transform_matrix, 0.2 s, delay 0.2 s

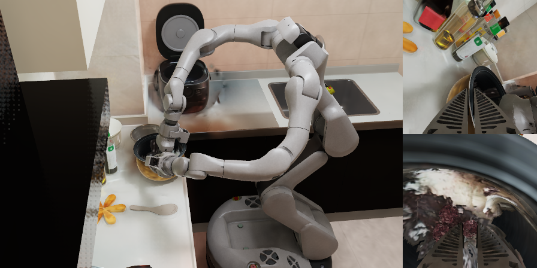R 554 16 36, 24 9 -97, -26 96 2, 29. L 589 96 135, 41 -76 -49, -25 -62 74, 10. Camera 533 1569 1281, -9 -82 -56, -99 11 0
right matrix: -0.935 -0.261 0.240 0.554 -0.247 0.965 0.087 0.016 -0.254 0.022 -0.967 0.036; gripper: 0.029
left matrix: 0.874 -0.254 0.414 0.589 0.182 -0.619 -0.764 0.096 0.450 0.743 -0.495 0.135; gripper: 0.010

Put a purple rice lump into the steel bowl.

right matrix: -0.935 -0.262 0.240 0.552 -0.247 0.965 0.088 0.002 -0.254 0.023 -0.967 0.077; gripper: 0.028
left matrix: 0.874 -0.254 0.414 0.589 0.182 -0.619 -0.764 0.096 0.450 0.743 -0.496 0.135; gripper: 0.005
